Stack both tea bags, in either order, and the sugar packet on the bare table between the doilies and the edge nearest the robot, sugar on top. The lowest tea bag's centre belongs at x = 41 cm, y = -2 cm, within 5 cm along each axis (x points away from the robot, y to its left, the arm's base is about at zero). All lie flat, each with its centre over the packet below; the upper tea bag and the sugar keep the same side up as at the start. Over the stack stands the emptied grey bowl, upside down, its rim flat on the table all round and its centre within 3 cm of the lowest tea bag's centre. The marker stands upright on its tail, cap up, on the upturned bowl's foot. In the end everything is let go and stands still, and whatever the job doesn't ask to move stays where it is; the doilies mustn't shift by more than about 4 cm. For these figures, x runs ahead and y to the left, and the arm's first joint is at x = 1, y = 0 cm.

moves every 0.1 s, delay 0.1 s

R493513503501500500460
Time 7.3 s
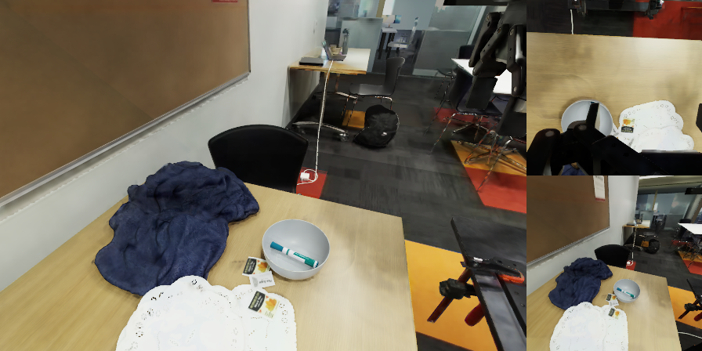C534 R567526317506600495469497405087e675441282

R486526506502500500460
R479538508503500500460
R482532507503500499469
R481534508504500499479
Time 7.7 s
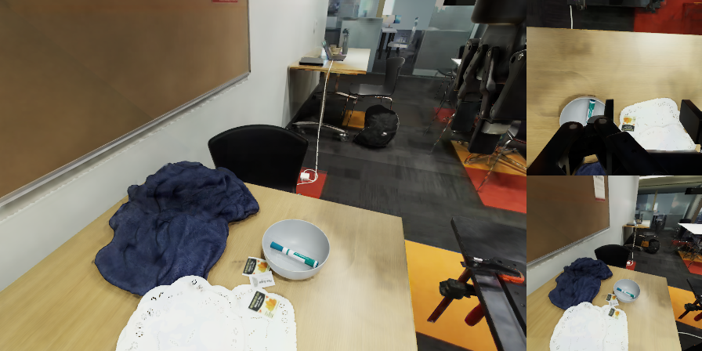C534 R563534318506600496469498405053e671440284

R479534510504500499489
R477538512505500500500
R482531510504501499500
R481533510505501499500
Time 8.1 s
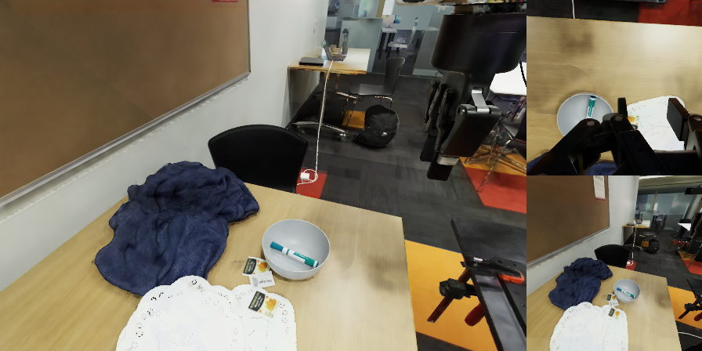C534 R557545320506600498470500405042e662438286

R479534511505501500500
R476538512505501500500
R482531510504501500500
R481533511504501499500
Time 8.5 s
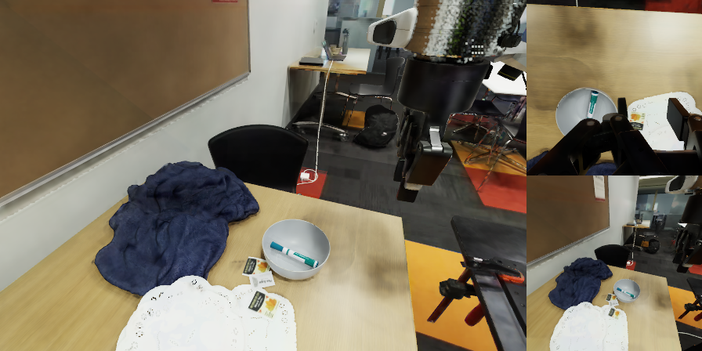C534 R552555322506600501470502405042e653437289

R479534512505501499500
R475537513505501500500
R478529511504501500500
R476531512504501499500
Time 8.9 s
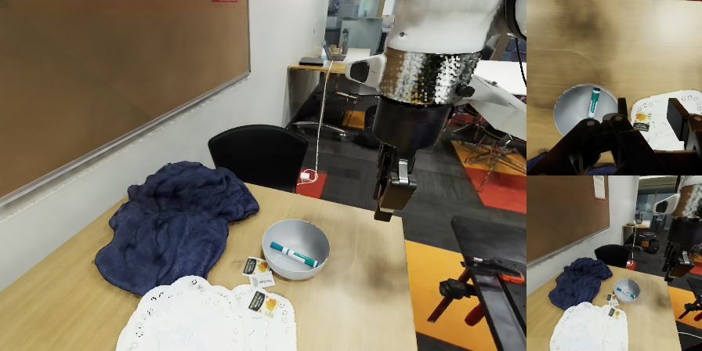C534 R547565324506600504470505405042e643438293

R474533514504501499500
R472537515505501500500
R476531513504501500500
R476533512504501500500
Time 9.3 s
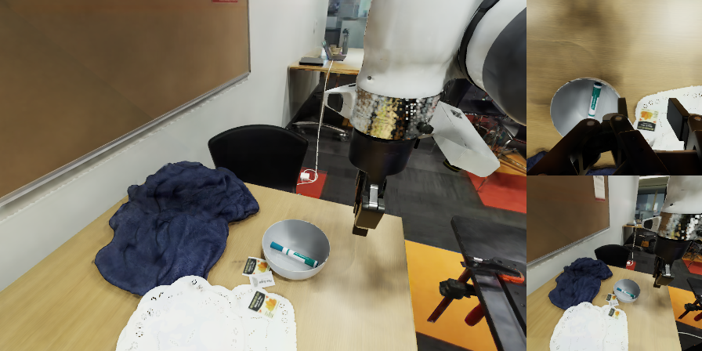C534 R542575326506600507470509405042e632440296

R474534513504501500500
R471538514504501500500
R476531512503501500500
R475533512503501500500
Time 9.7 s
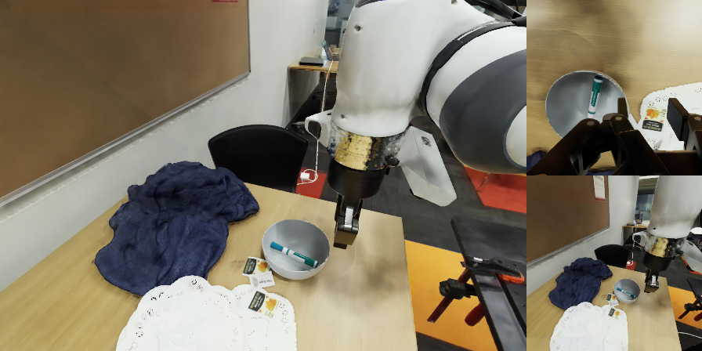C534 R537585328506599510471511405042e621444300

R473535513504501500500
R471539515504501500500
R475532513504501500500
R474534514504501500500
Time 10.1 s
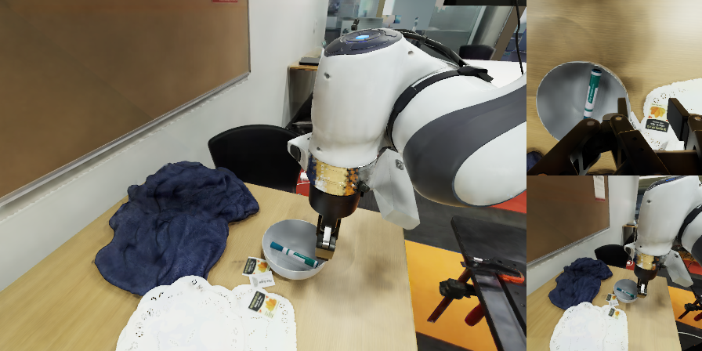C534 R531595330507599512471513405042e611450303

R473536514504501501500
R472536514505501501500
R476532512504501501500
R478529512504501500500
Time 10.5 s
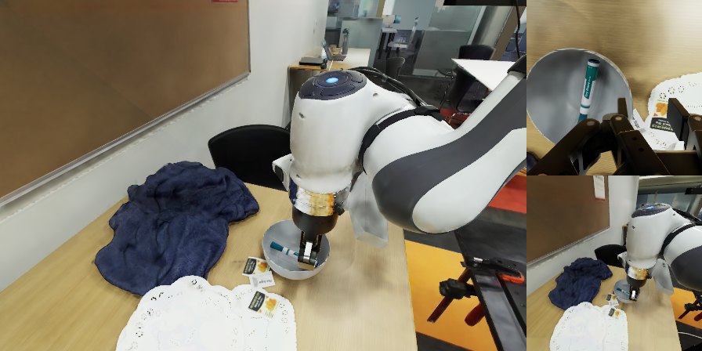C534 R526605333507599514470516406042e602456305

R480524511504501500500
R481520511504501501500
R483516510503500501500
R486513509503500501500
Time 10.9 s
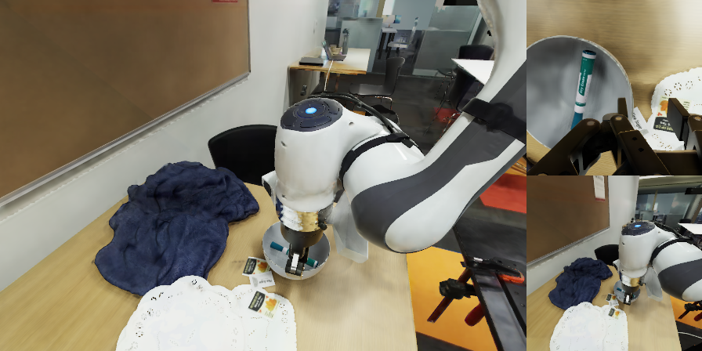C534 R522611334507598516470517406042e596462306

R487511509503500501500
R488509508503501501500
R489509508503501501500
R490509508503501501500
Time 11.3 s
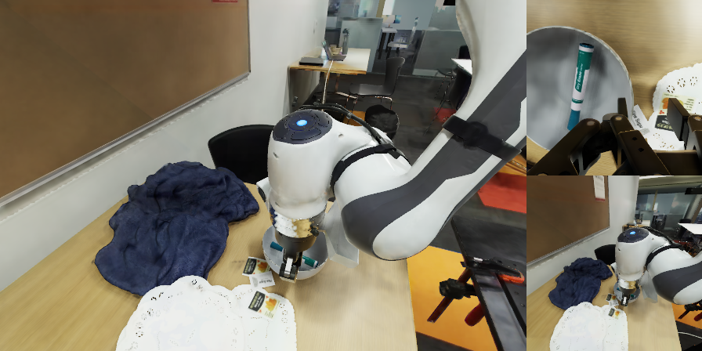C534 R520614335507598516470518406042e593465306

R491508507
R492505507
R493503506
R494501506
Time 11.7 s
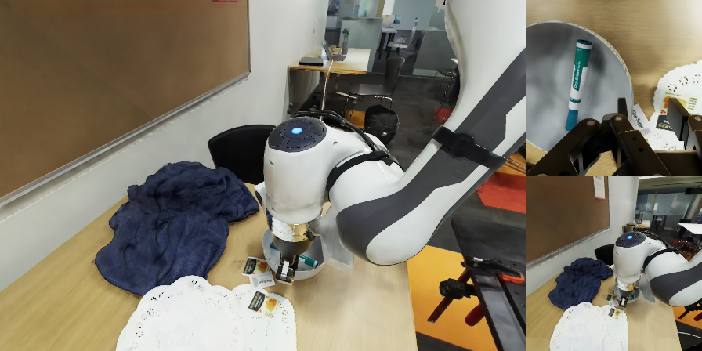C534 R519616335507598517470518406042e592466306

R495500506
R495499506
R495499505
R496500504
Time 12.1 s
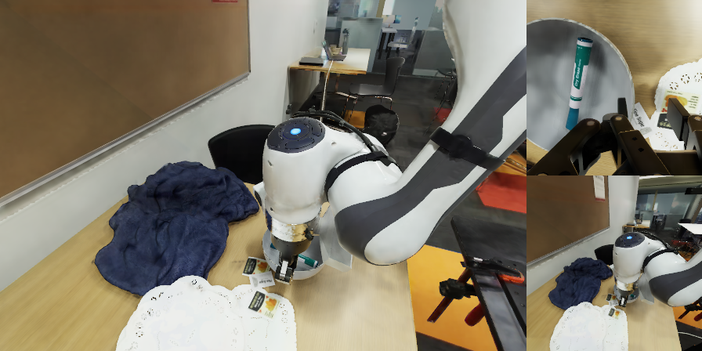C534 R518616336507598518470519407042e591467306

R497501502
R499501501
hold
hold
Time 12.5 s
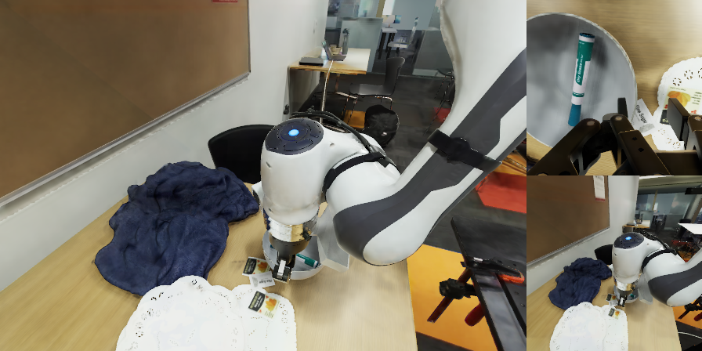C534 R517617336506598519469520407042e591467306

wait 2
R502509504
R503517508
R503523510
R502525509
R501522507
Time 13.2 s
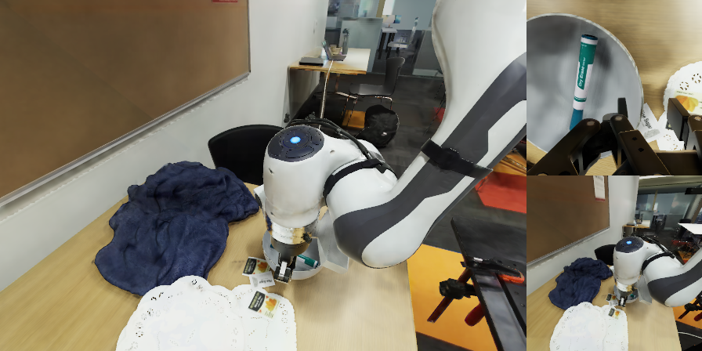C534 R519621339506598519469520407042e589470307

R499518505
R499514504
R498509503
R499507503
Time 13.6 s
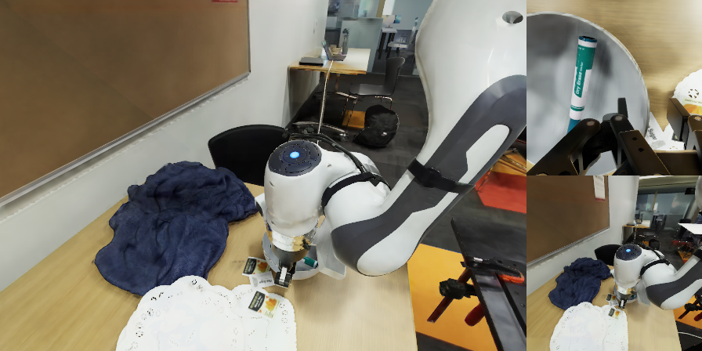C534 R519626340506598519469520407042e586473308

R499507503
R500507502
R500506502
R500505502
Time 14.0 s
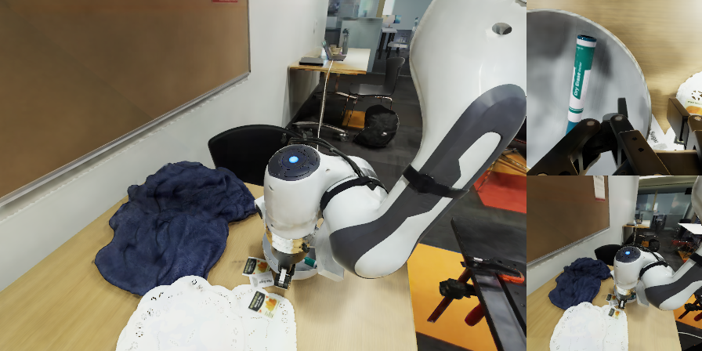C534 R519628340506598519470520407042e586475308

R500504502
R500503502
R500502501500500500460
R500502501500500500460
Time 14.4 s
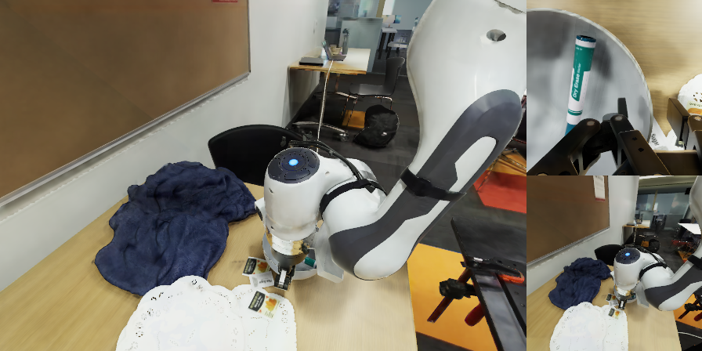C534 R519629340506598519470520407038e585475308

R500501501500500500462
R500500501499500500472
R500500501499500500483
R500500500499500500493
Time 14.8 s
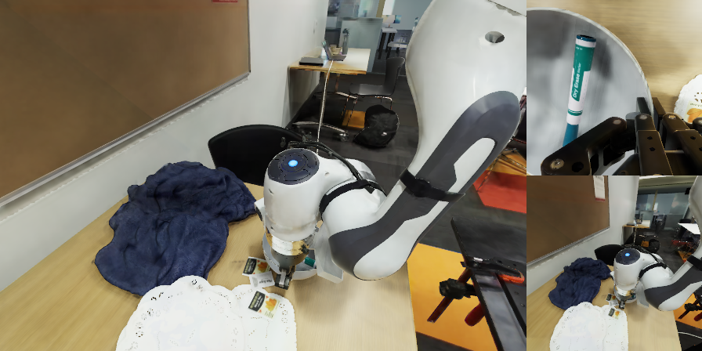C534 R519629341506598519470520407005e585476308

R500500499499500500495
R500500498499500500495
R500500498499499500495
hold
hold
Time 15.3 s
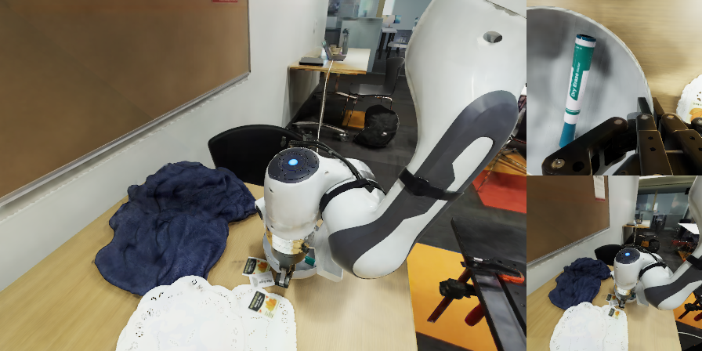C534 R519629341506598519469520407005e585476309

hold
R500500498
R500500498
R500500498
R502490503
R505480508
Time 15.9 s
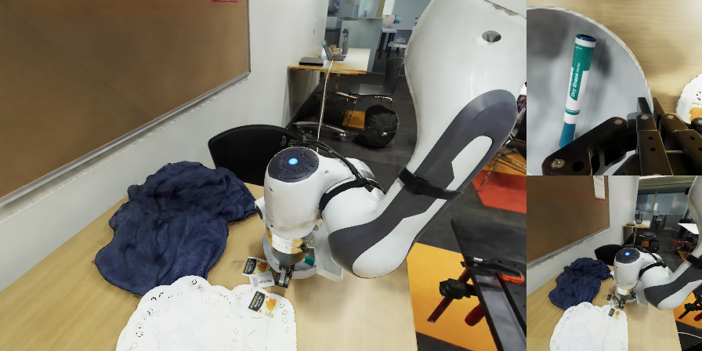C534 R518629341506598519469520407005e586475309

R511479521
R517480534
R523483539
R527487541
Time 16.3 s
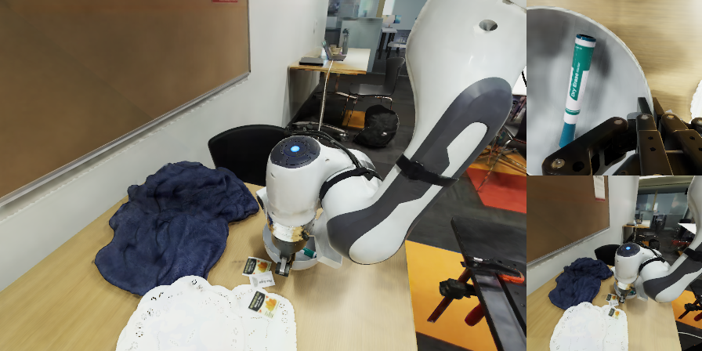C534 R520626349506598519470519407005e587474313

R526490537
R523491531
R519491525
R514490515
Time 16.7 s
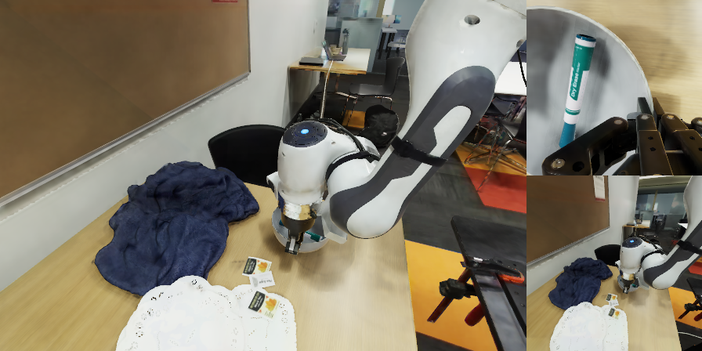C534 R526626360506598518469519407005e590474318

R511494511
R510497509
R510500508
R510502509
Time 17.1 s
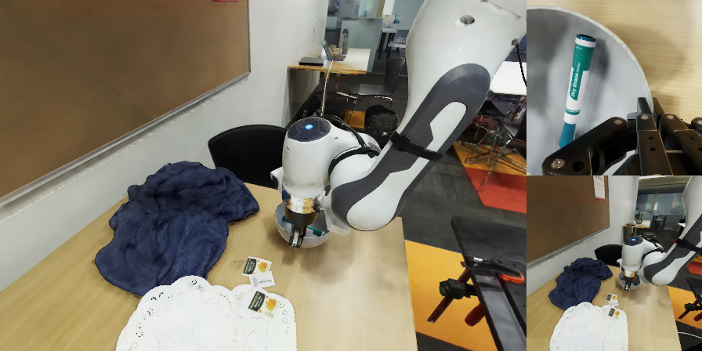C534 R527626363506598518469519407005e591474320

R509503509
R508503509
R506504507
R505504506
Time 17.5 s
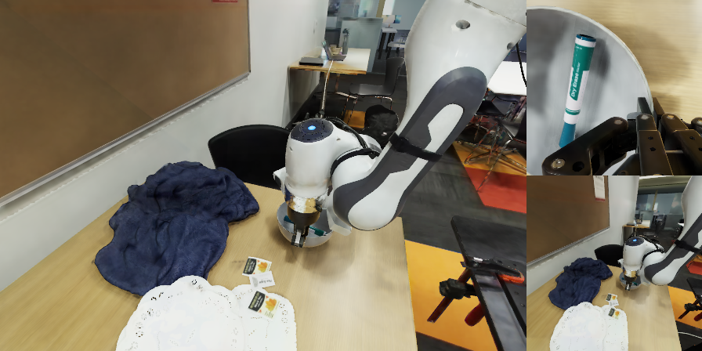C534 R529628364506598517469518407005e591475321

R504504505
R503503505
R503502506
R503502505
R503502505
R503502505
R503502505
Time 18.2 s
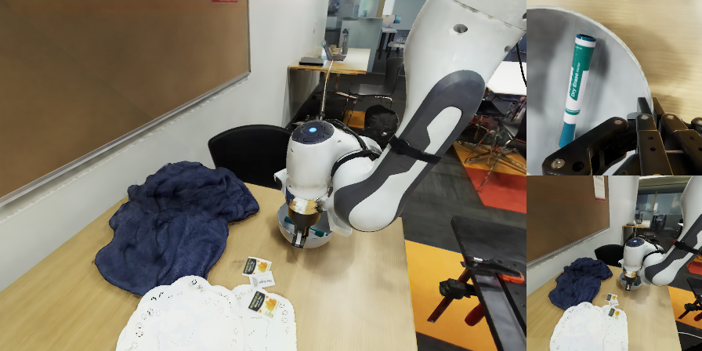C534 R529629365506598517470518407005e590475321

R503502505
R502502503
hold
hold
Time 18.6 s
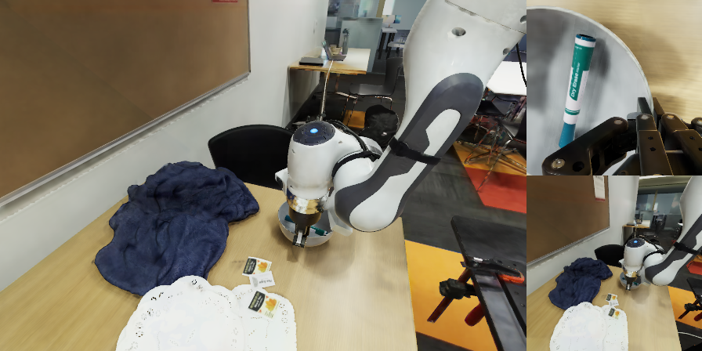C534 R530629366506598519470520407005e590476321

hold
hold
hold
hold
R501500499500501500535
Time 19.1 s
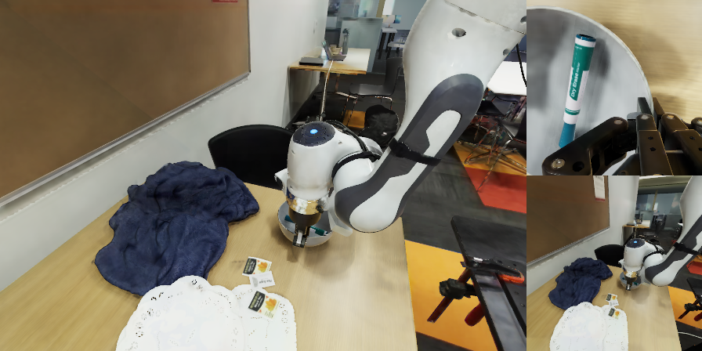C534 R530629366506598519470520407005e590476321

R501500499500501500535
R500500499500501500532
R499498499500501500522
R498496499500501500513
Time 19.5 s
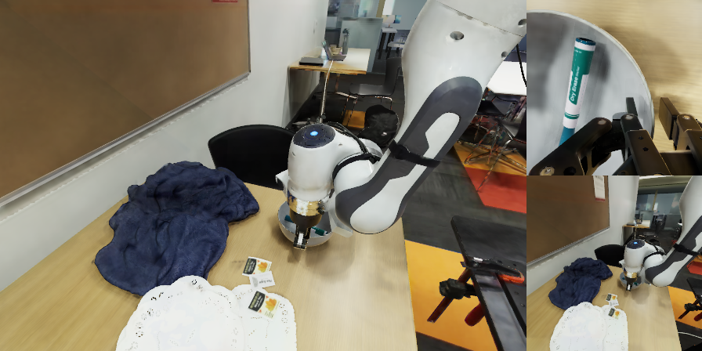C534 R530630366507598519470520407037e590476321

R498496500
R498496500
R499497500
R500497499
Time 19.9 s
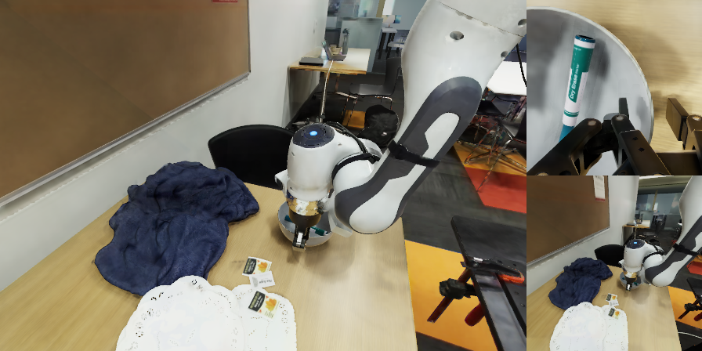C534 R530630366506598519470520407040e589476321

R501498499
R501498499
R501498499
R501498499
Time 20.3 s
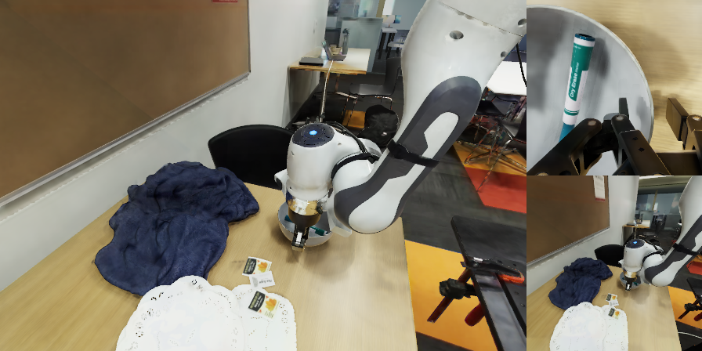C534 R529630366506598519470520407040e590476321

R502486499
R502474499
R498457494499501501500
R496444487497501501500
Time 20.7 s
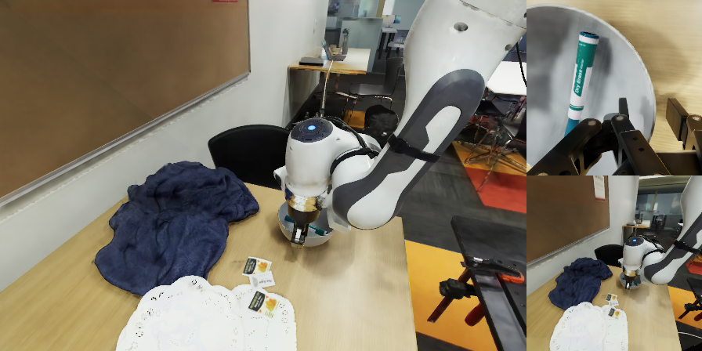C534 R528625367507598519468521407040e591473319

R491453473495501501500
R487467462494501502500
R486484460494500502500
R485502460494500501527
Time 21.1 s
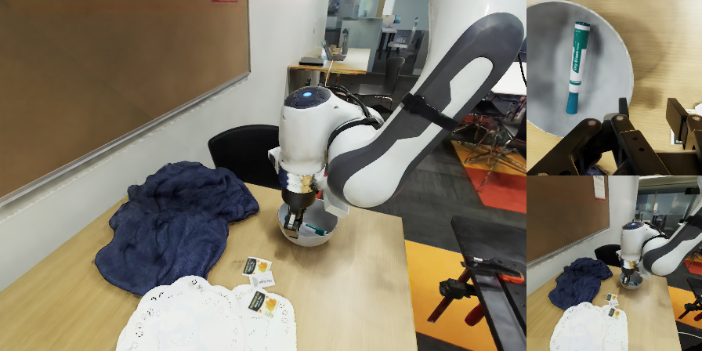C534 R523612359505599516465516408040e595466316

R484513461494501501528
R482518464494502501524
R479525465494503502514
R476530467495503502505
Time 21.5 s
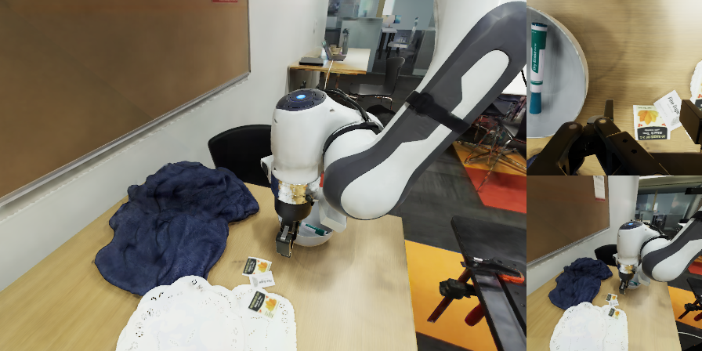C534 R519614347504599510464511407068e594467314

R474532470495503502500
R471534470495503503500
R471534472495503503500
R472532475495503504500
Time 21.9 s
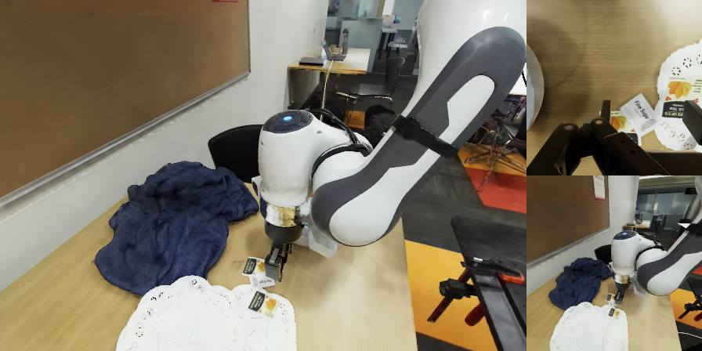C534 R513621337504600505461507408068e590471313

R476528481496502504500
R479526486497502503500
R483524490498502503500
R484522492498501503500
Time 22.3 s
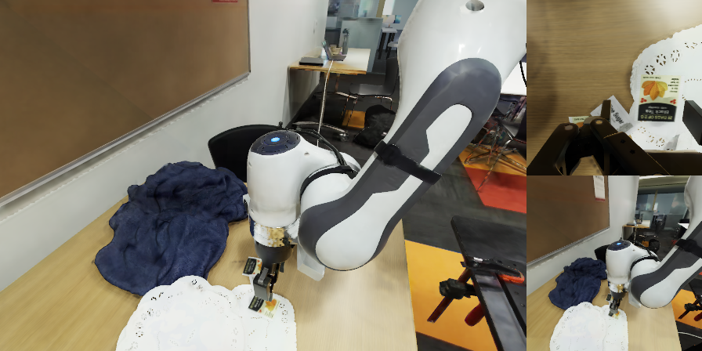C534 R509626331503600502459504409068e586476313

R486521493498501503500
R487519494498501503500
R488518495498501503500
R488517495498501503500
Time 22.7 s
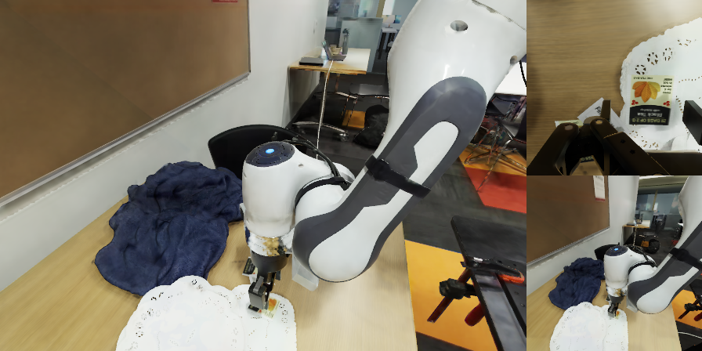C534 R508630329503600501459502409068e584480313

R489517495499501503500
R489516496499501503500
R490514497499501503500
R491511498499501503500
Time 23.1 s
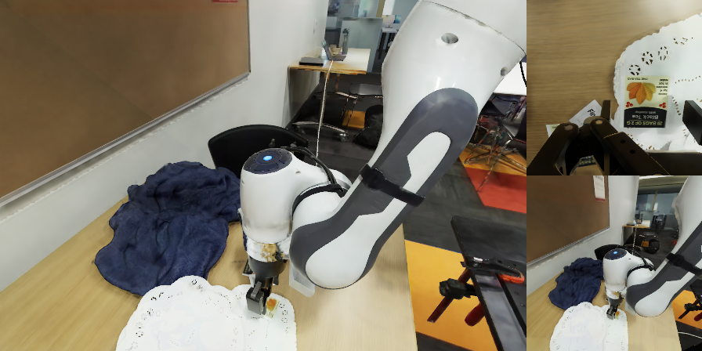C534 R506632328503600501458502409068e583481313

R492509499499501503500
R493508500
R493508500
R494508500
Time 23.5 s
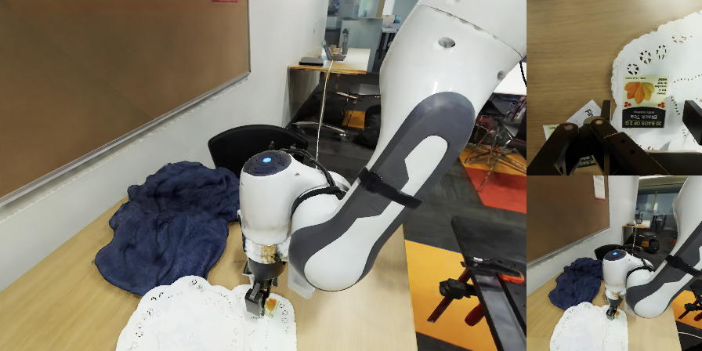C534 R506632328502600501458501409068e583482313

R495508500
R496506500
R498503500
hold
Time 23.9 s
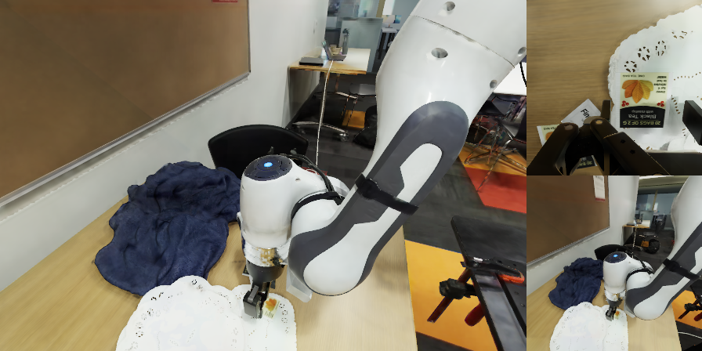C534 R505635328500600500458500409068e582484314

hold
R500498500
hold
hold
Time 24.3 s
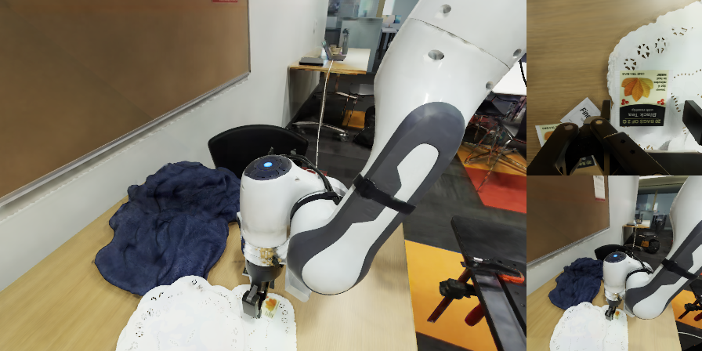C534 R504635328500600500457499410068e582484314

R502499500
R502499500
R502499500
R502499500
R502499500
R502499500
R502499500
R502499500
R502499500
R502499500
R502499500
R502505501500499499494
R502510501500498499494
R501513502500498500495
R500516502
R499515503
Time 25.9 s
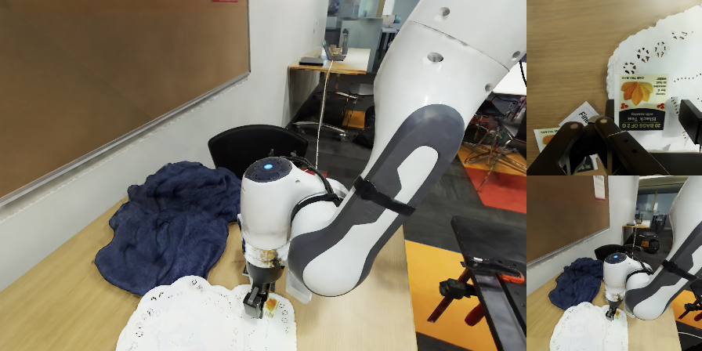C534 R505636327501600499458500409062e582485314

R497512503
R495509504
R494507505
R493506505
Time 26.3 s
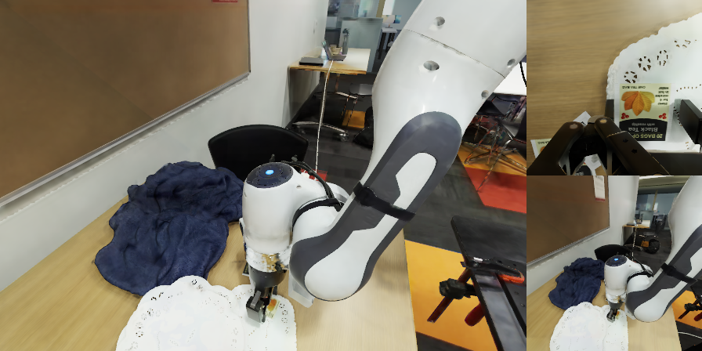C534 R506638327501600499458500409062e581486315

R493506505
R494505505
R495504504
R497502503501500500492
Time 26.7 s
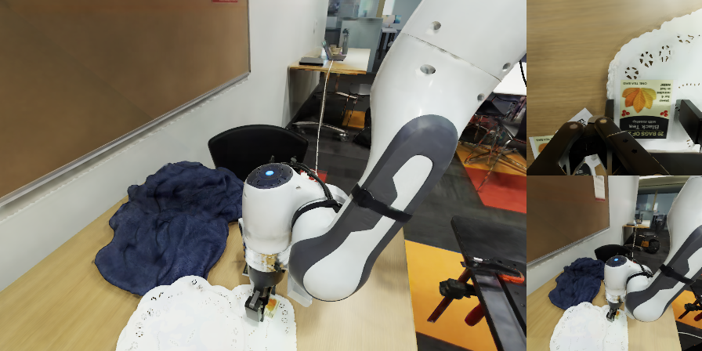C534 R505639328500600499459499409062e581487315

R498501501501500500492
R500492500501500500494
R502486499
R502469499
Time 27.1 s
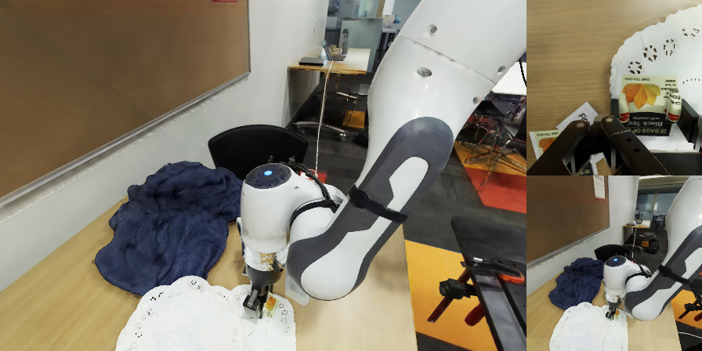C534 R504639329499600500459499409054e581486315

R502451498
R505455498
R510464495
R514478492499501497500
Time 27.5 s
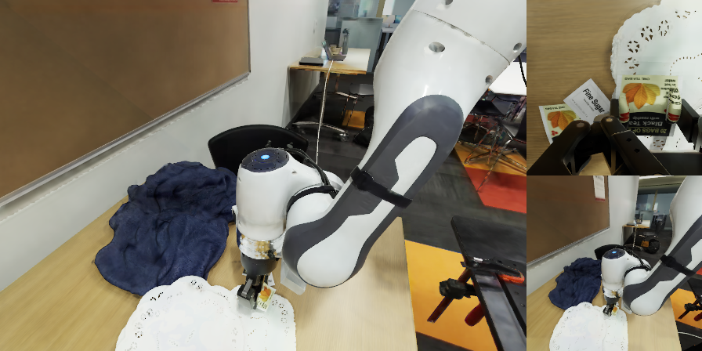C534 R501630330497600501459500409054e583483314

R515488491498501497500
R515492491498501497500
R513492491498501497500
R510491493498501498500
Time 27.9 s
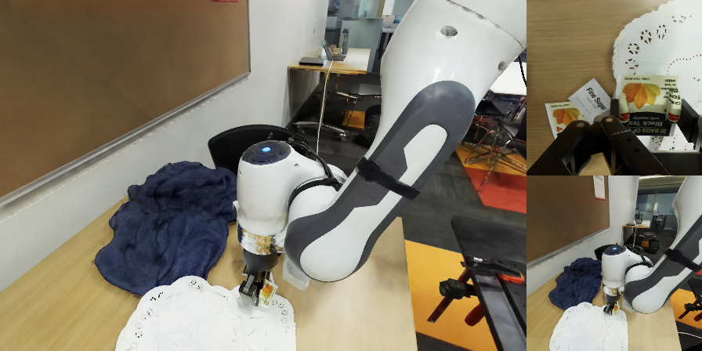C534 R503629329499600501459500409054e584480314

R507491495
R504494498
R502497499
hold
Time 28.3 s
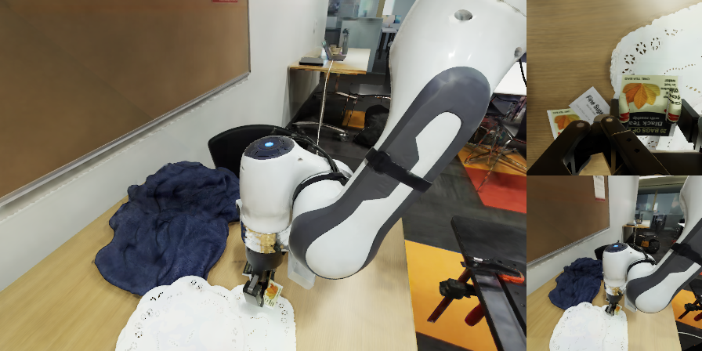C534 R505626328500600500458500409054e585478314

R499502500
R498503500
R497503500
R497502501
R497502501
R497502501
R497502501
R497502501
R497502501
R497502501
R498502501
R498502501
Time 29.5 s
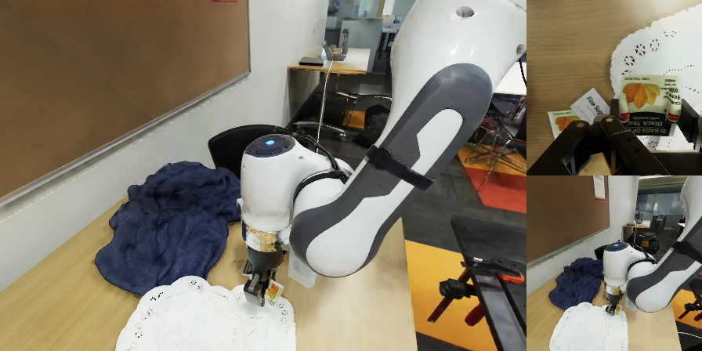C534 R505626328500600499458499409054e585478314

R499502500
hold
hold
hold
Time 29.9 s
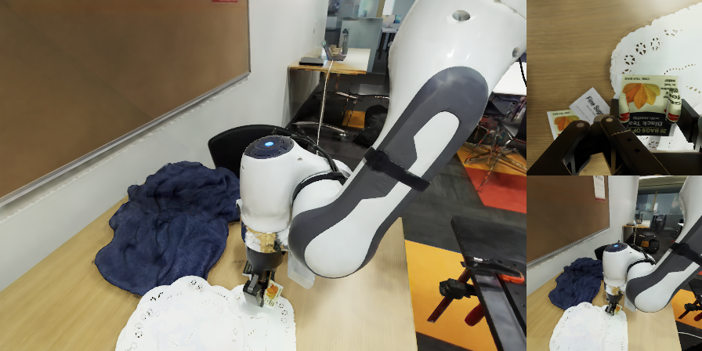C534 R505627328500600499458499409054e585478314

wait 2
R515499499500497500500
R530499499500495500500
R534498498501495500500
R544495498501494500500
